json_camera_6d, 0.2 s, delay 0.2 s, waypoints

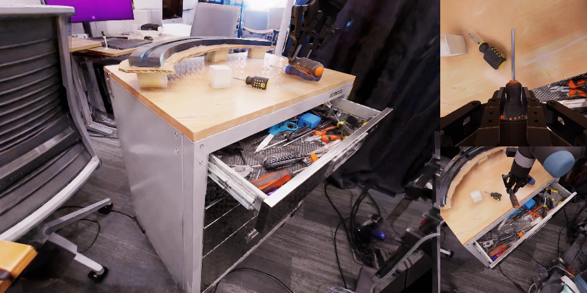R 187 -218 504, -36 82 44, 89 15 44, 23. Camera 186, 8 -82 -56
{"arm": {"position": [0.187, -0.218, 0.504], "rotation": [-0.291, -0.552, 0.781, 0.886, 0.153, 0.438], "gripper": 0.023}}

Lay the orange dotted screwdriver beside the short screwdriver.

{"arm": {"position": [0.184, -0.245, 0.514], "rotation": [-0.456, -0.528, 0.716, 0.820, 0.063, 0.568], "gripper": 0.000}}
